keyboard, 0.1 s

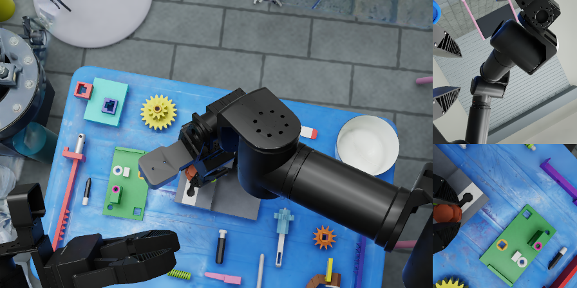R -42 1029 167, -21 96 -17, -55 3 83, 23. L -61 781 21, 97 -17 16, -7 -87 -49, 39. Camera 1089, 0 98 21, 100 0 0

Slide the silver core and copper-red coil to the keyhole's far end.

R> d1 r5 z12 L> a6 f17 s2 i4 e1 j4
